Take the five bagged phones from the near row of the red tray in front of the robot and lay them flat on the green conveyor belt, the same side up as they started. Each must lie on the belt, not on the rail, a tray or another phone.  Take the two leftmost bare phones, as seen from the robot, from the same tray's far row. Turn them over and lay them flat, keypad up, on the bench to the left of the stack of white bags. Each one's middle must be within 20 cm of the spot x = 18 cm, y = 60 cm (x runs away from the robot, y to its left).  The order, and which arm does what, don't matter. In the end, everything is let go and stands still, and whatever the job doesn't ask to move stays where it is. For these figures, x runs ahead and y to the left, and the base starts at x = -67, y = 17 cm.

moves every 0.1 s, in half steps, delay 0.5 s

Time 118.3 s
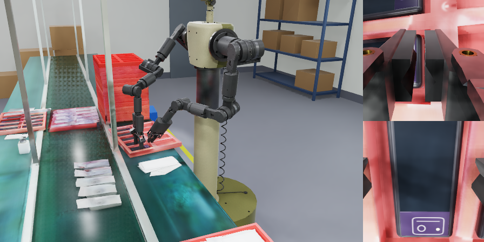C520 R436705697498600499452500587070e462601762 L451698708452578541584528546003e552630633 E500545

Le507498511
hold
hold
hold
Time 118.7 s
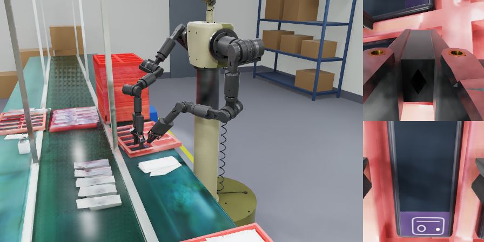C520 R436705697498600499452500587070e462601762 L450699707445575537581537544000e556631635 E500545

L500508500
L498516499
L498516499
L498514499
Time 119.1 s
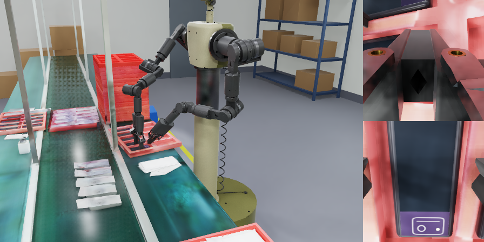C520 R436705697498600499452500587070e462601762 L450700707446575537582537544000e557631636 E500545

L498510499
L497504497
L495502496
L493500495
L495500496
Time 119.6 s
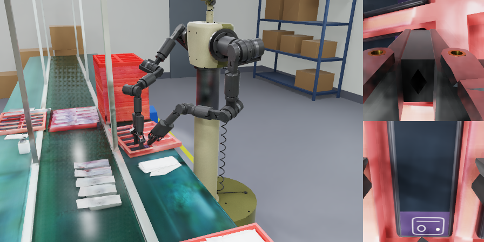C520 R436705697498600499452500587070e462601762 L450702707445575537582538544000e557631636 E500545

L495500496
hold
hold
hold
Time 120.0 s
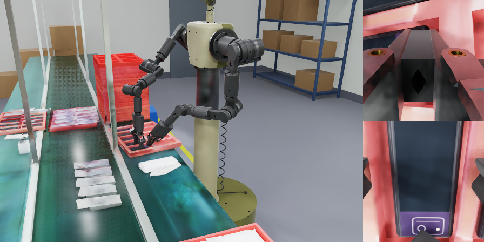C520 R436705697498600499452500587070e462601762 L449703707445575537581538544000e556631636 E500545

hold
L503500503
L509500505
L506502502
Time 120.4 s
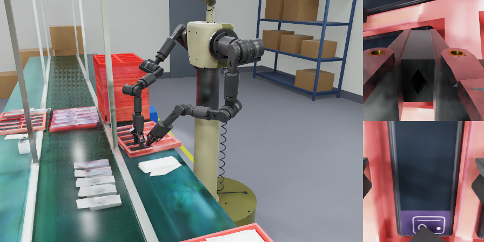C520 R436705697498600499452500587070e462601762 L448703707445575537581537545000e555631635 E500545

L504506501
L499504502
L497504501
L497502497
L497500497
L495500496
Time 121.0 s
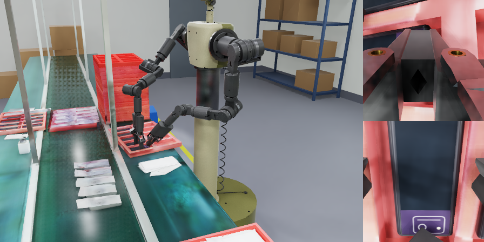C520 R436705697498600499452500587070e462601762 L449703707445575537581538544000e556631636 E500545

L493500495
L493500495
L495500496
hold
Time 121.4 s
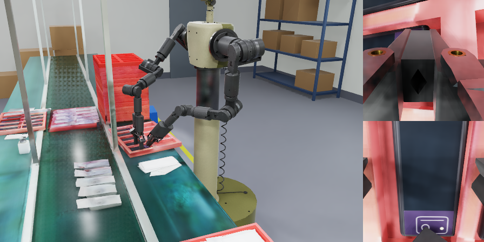C520 R436705697498600499451500587070e462601761 L449704707445575537581537545000e556631636 E500545

hold
hold
hold
L502500501
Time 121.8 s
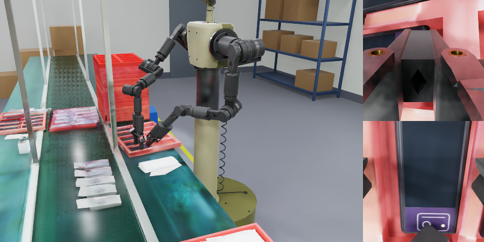C520 R436705697498600499451500587070e462601761 L448704707445575538581537545000e555631636 E500545

L504498501
L504492501
L504486501
L504480501
L504474501
R499502502 L505484504501500496540
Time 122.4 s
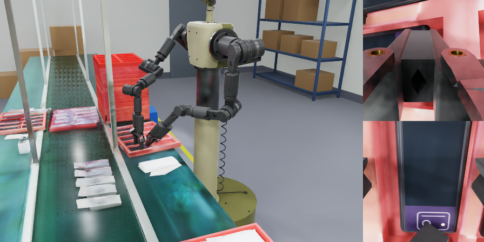C520 R436705697498600499451500587070e462601761 L447704707445575538581537545000e555631636 E500545

R497502501500502500500 L507496505503500492540
R495500502 L511496506509502486536
R494502504500502500500 L516496508513502481516
R496502505 L521500512513502475500
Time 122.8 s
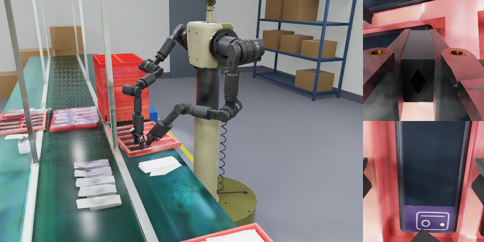C520 R436705697498600499451500587070e462601761 L448701706445575537581537545000e555631635 E500545

R497500503 L521502512515502471500
L512506509513500477500
L505510504509500482500
L501508503507500488500
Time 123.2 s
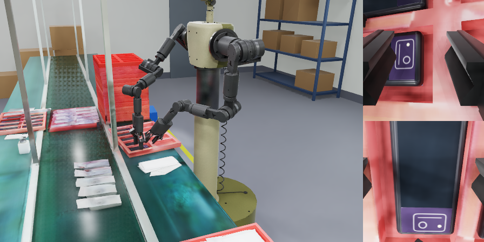C520 R435706697498600499452500588070e462601762 L451700708452578541584528546039e553630634 E500545

L499504502505500491500
hold
hold
hold
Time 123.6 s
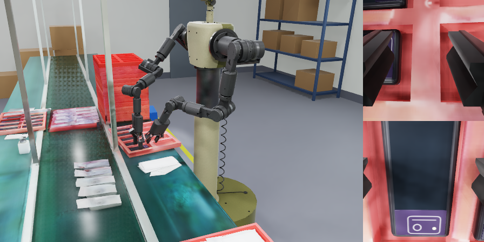C520 R435706698498600500452499588070e462601762 L454701709466581549588509547040e546629631 E500545

hold
R501500498 L508504503
L512508507
R501500498 L512508507
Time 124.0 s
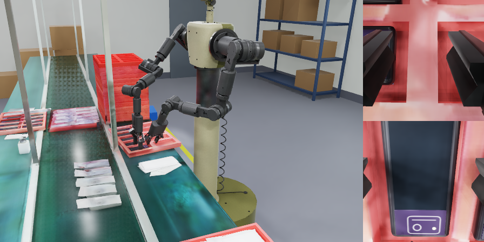C520 R435706698498600500452499588070e462601762 L454702709471581551588502547040e542627631 E500545

R501498496 L509506505
R501500496 L506508502
R501502498 L504510501e495500490
R500502500 L500510500e491498488
R500504500 L497510497
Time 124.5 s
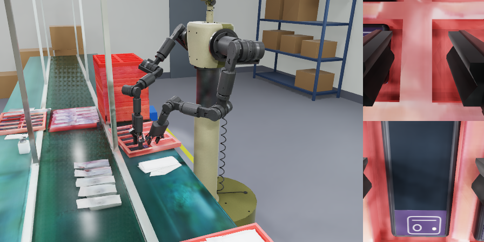C520 R435706698498600499452499588070e462601762 L455702710471581551588502547040e543628631 E500545

L494508498
R501502498 L494506498
L494504498
L492502497
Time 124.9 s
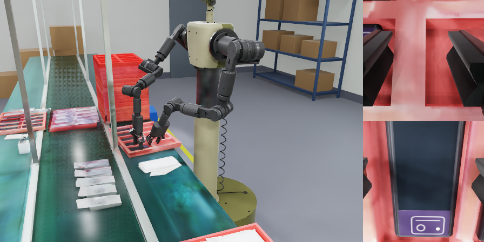C520 R435706698498600499452500588070e462601761 L456704711470581551588503547040e543628631 E500545

L493500495
L491498495
L492494497
L494492498
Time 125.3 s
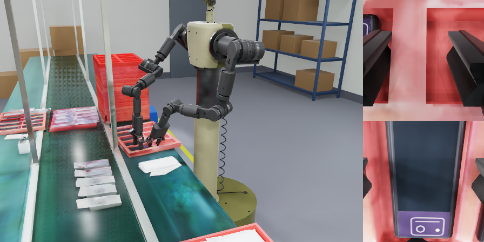C520 R435706698498600499452500588070e462600761 L456706710471581551588502547040e542628630 E500545

L496494499
L498492499
L498490499
L496490499
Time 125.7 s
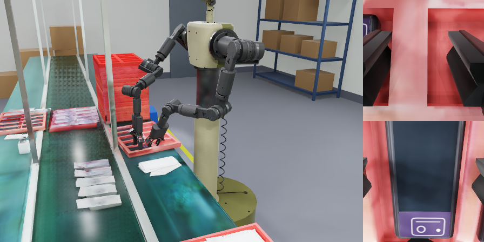C520 R434706697498600499453500588071e462600761 L455707710472581551588501547040e541627630 E500545

L496490499
L496488499
L496486499
L496488499
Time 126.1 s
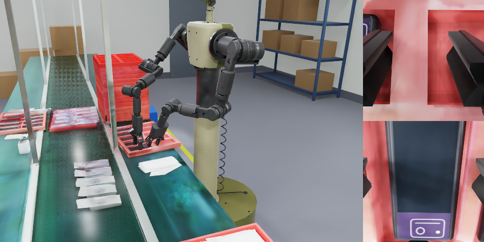C520 R434706697497600499453500588071e462600761 L455706710472581551588501547040e541627630 E500545

L496488499
L497488497
L496486499
L496488499
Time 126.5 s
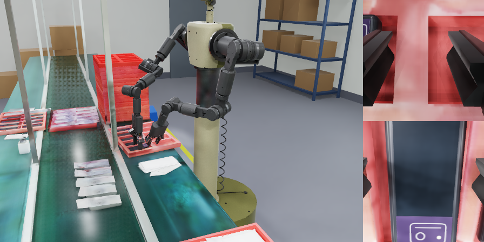C520 R434706697497600499453500588071e462600761 L455703710472581551588501547040e541627630 E500545

L494488498
L494488498
L495488496
L497486497
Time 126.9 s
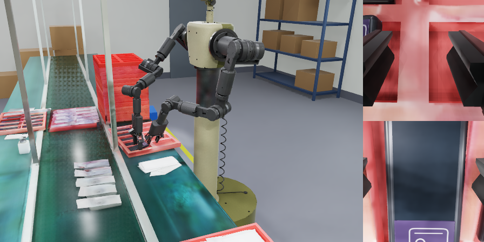C520 R434706697497600499453500588071e462600761 L455701710472581551589501547040e540627629 E500545

R500498500500502500496 L496488499
R499494502 L494488498
R500492500500500500491 L496492499
R500492500500500500493
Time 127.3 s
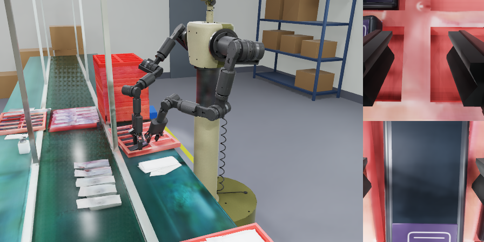C520 R434706697497600499453500588071e462600761 L454699709472581551589501546040e540627629 E500545

R500492500500500500491
R499494502500500500495
R500494500500500500491
R500496500500502500494
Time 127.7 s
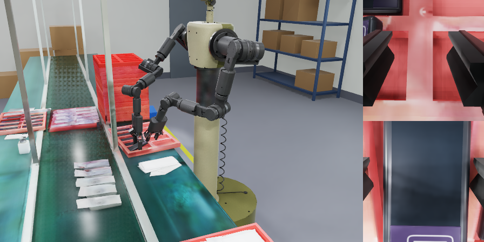C520 R434706697497600499453500588067e462600761 L454696709472581551589501546040e539627629 E500545

R500496500500502500491
R501496498500500500491e491492501
R500498500500500500491e491492501 Le494498492
Le494498492
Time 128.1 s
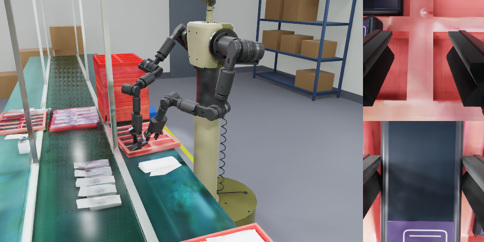C520 R434704698497600499453499588055e461601762 L453696709472581551589501546040e539627629 E500545

hold
hold
hold
hold
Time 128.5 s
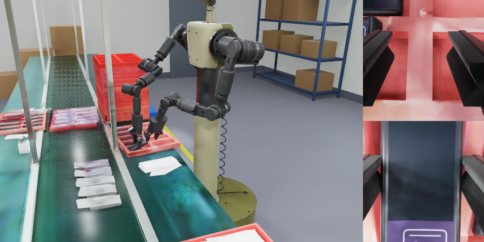C520 R434704698497600499452499588055e461600762 L453696709472581551588501547040e539627629 E500545

L521490501506502502500
L542482502509504505500
L559476485513504505500
L566470468520504505500
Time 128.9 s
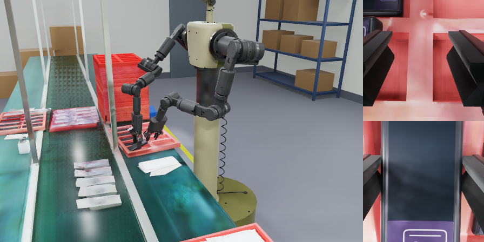C520 R433704698497600499453499588055e460600763 L453696709472581551589501546040e540627627 E500545

R500490500 L554476445520504505500
R500482500 L538478429519504507500e565504423
R500462500 L534480423519504507537e558494419
R500444500 L533480425520504505537
R515434488494508498490 L531478424520504505527
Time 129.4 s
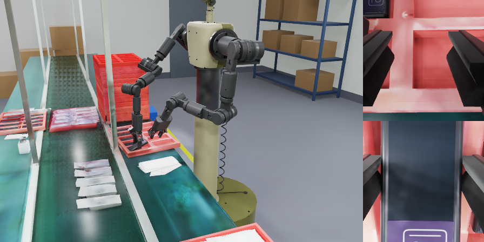C520 R434704698497600499453499589055e460600763 L461691707470575558590502544040e549630620 E500545

R531432479489516496490 L529476423520502505509
R549450471477530488490 L531478424520502505500
R562466463469544480490 L531476426520504505500
R567476460465552473490 L529476425520504503500
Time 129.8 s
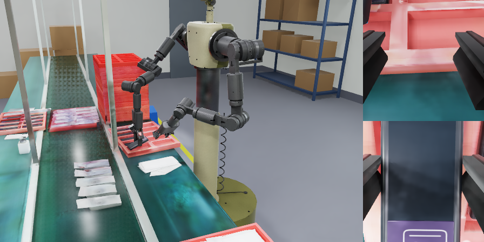C520 R435698698498600499454500589055e459601765 L470685692468564570591501541059e562630602 E500545

R569480457461556467490 L529476423522502504500
R570480457460560458490 L529474425522502504500
R570478457460562452490 L527474429520502503500
R571478457463558444490 L519488454516502504500
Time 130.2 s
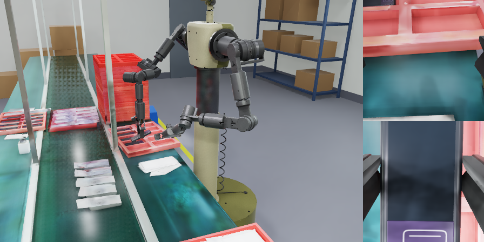C520 R442685691502599486471514595054e459605772 L476679676467551580593502537076e570623584 E500545

R572478458463554436490 L510502478514502503500
R570478459467550433490 L503506499510502501500
R567478460468542429490e609524505 L496506511
R557480465472534430490 L497504508
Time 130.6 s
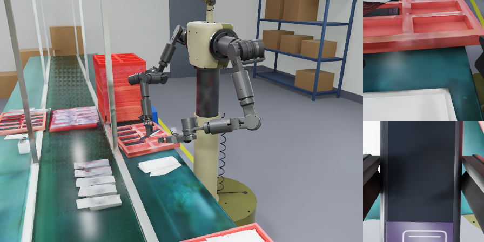C520 R457679681515587454522543588054e471619784 L482674659467537587594501535076e576618576 E500545

R547484470477528434490
R531488479480520444490
R517490487483516452490
R508496494493508472490
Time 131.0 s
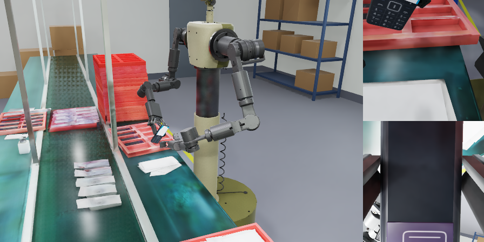C520 R472674672527560425573538557054e491628792 L484675654468530590594499534076e575619577 E500545

R501496498498500493490
hold
hold
hold
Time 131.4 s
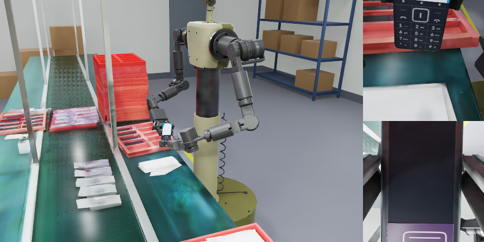C520 R480670666532532411593507536054e504630789 L483675655468529590594500534076e575619578 E500545

hold
L498502506
L496502511
L494506523
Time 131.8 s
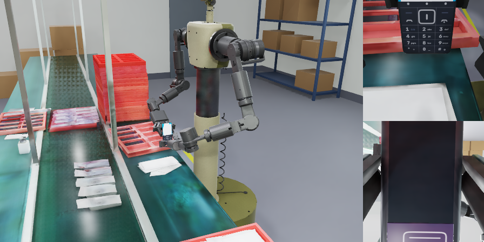C520 R481670666533527410594500534054e505629788 L483675655468529590594500534076e575620578 E500545

L492510535
L489512543
L488512547
L488510540502500501500
L490508533
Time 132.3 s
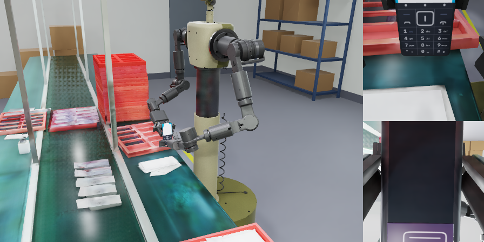C520 R481670666533527410594500534054e505629788 L483675657468529590594500533076e574620579 E500545

L494506521
L495504513
L498502506500500500491
L499498502500500500491
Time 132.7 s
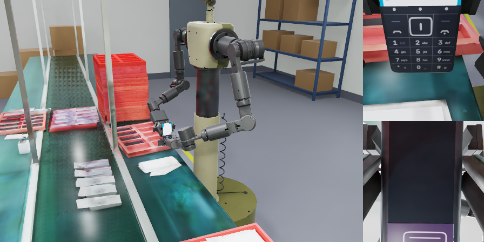C520 R481670666533527410594500534054e505629788 L481678666468528590594500533076e572623583 E500545

L500500500500498500483
L500500500499500502483
L500500500500500500483
L500500500500500500485
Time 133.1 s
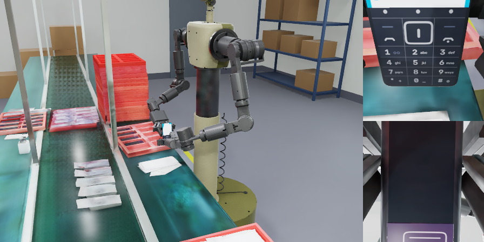C520 R481670666533527410594500534054e505629788 L480679670468528591594499533076e571624586 E500545

L500500500500500500491
L500500500500500500491
L500498500500500500491
hold
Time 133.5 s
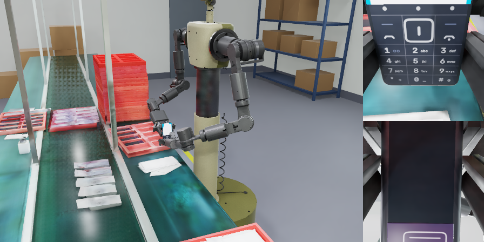C520 R481670666533527410594499534054e505629788 L479680670467528590594500534055e571624586 E500545

hold
hold
R500500500500502500518
R500500500500500500518
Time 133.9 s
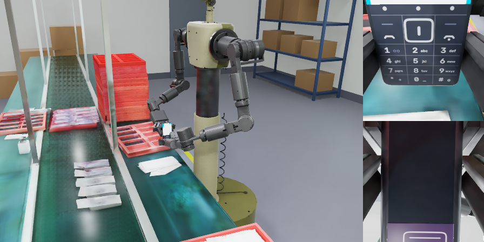C520 R481670666533527410594500534054e505629788 L479680670467528590594500534055e571624586 E500545

R500498500500500500515
R502498501500500500505
hold
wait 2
R497498508 L505496487
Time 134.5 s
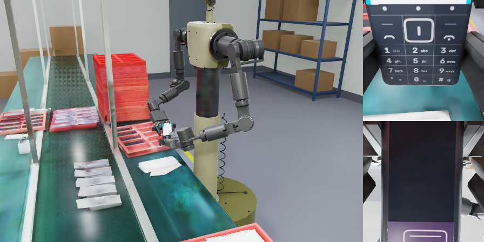C520 R481670666533527410594500534068e505630788 L479680670467528590594500534055e571624586 E500545

R495496515 L509494474
R489492532506496519500 L514492443498500499490
R484488545512490538500 L519490418496500499490
R472496554518484551500 L513504392483500494490
R460504558522478559500 L506516377472500490490
R448516550524470564500 L499524372464500489490
